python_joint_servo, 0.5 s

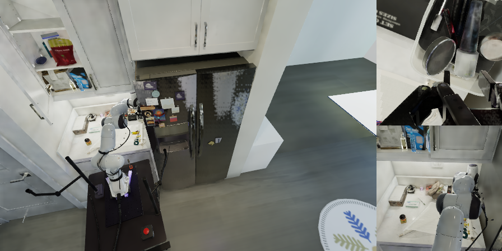R joints -19 49 -10 -67 1 116 138, 682 -358 74, -3 -11 -99, 24 -97 10, 40. Camera -940 -346 1503, 65 -24 -72, -34 -94 0
arm.servo_j([-0.338, 0.851, -0.173, -1.163, 0.011, 2.032, 2.417])
arm.gripper.move(0.040)

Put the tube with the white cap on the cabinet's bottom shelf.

arm.servo_j([-0.355, 0.872, -0.167, -1.124, 0.043, 2.019, 2.400])
